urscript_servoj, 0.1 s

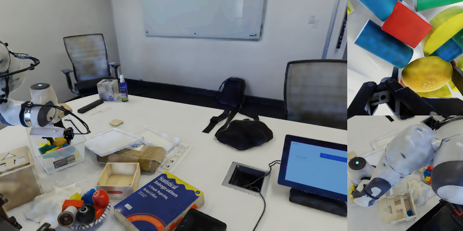R joints 28 74 5 -75 2 165 -4, 630 422 23, 19 23 -96, -51 85 10, 77. Camera 38 -536 631, 79 43 -44, 46 -89 -3
servoj([0.4970, 1.2896, 0.0951, -1.3094, 0.0355, 2.8750, -0.0668])
rq_move(32)

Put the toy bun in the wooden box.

servoj([0.4980, 1.2926, 0.0943, -1.3055, 0.0367, 2.8753, -0.0638])
rq_move(45)
